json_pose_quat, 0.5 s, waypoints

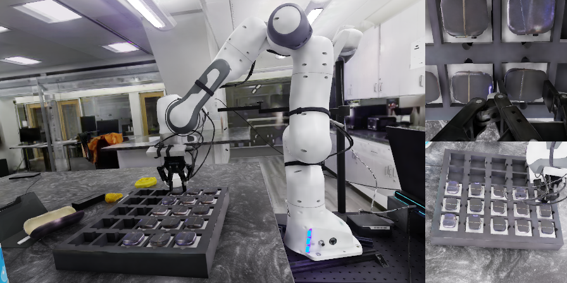R 438 -97 69, -1 0 -100, 100 -9 0, 45. Camera 197 733 349, 11 -99 -13, -99 -10 -8
{"arm": {"position": [0.438, -0.097, 0.069], "rotation": [0.001, -0.739, -0.674, 0.003], "gripper": 0.045}}

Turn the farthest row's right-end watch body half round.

{"arm": {"position": [0.440, -0.097, 0.070], "rotation": [0.001, -0.736, -0.677, 0.003], "gripper": 0.032}}
